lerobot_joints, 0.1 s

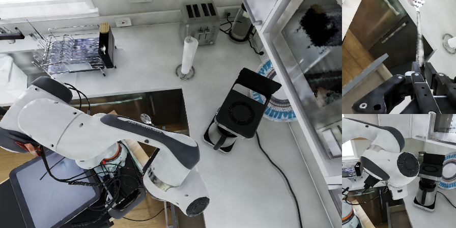R joints -48 -20 -15 -129 30 78 2, 265 -211 294, 25 69 -68, 84 20 51, 14. Camera 149 -369 1008, 24 32 -92, 79 -61 0
{"j1.pos": -48.4, "j2.pos": -19.5, "j3.pos": -15.3, "j4.pos": -129.2, "j5.pos": 30.1, "j6.pos": 78.0, "j7.pos": 1.7, "grip.pos": 16}

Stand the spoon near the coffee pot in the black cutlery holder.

{"j1.pos": -39.7, "j2.pos": -29.0, "j3.pos": -7.6, "j4.pos": -132.9, "j5.pos": 26.1, "j6.pos": 71.4, "j7.pos": -6.2, "grip.pos": 0}
